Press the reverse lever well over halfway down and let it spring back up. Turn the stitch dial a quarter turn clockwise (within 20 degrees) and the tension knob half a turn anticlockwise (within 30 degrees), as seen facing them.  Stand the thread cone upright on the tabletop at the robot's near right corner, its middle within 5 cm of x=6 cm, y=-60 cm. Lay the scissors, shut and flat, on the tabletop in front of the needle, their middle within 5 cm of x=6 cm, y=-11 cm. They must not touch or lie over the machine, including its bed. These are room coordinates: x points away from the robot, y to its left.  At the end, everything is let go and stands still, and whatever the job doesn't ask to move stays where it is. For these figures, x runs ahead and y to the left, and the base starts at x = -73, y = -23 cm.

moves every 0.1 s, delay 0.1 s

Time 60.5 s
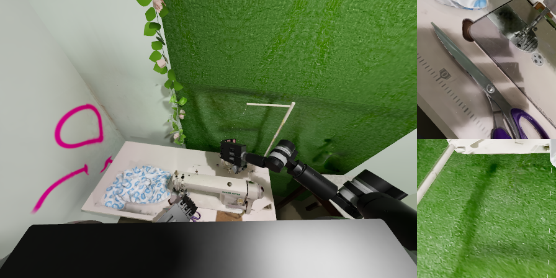C549 R550682375499600503486496599075e632636293 L467719295573568498501495400078e423636193 E500548

R484510507e478506497
R488507505e481507494
R491506502
R496502502
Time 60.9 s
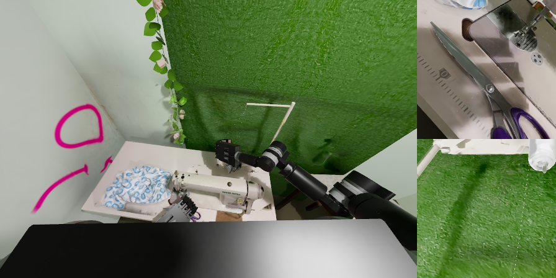C549 R544686378499600503486496599075e625638292 L467719295573568497501495400079e422636192 E500548

Le493502498
Le494502499
hold
hold
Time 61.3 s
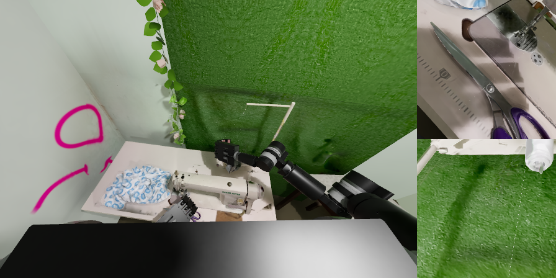C549 R543686378499600503486496599075e624638293 L467719295573568498501495400078e421637192 E500548

hold
hold
hold
hold
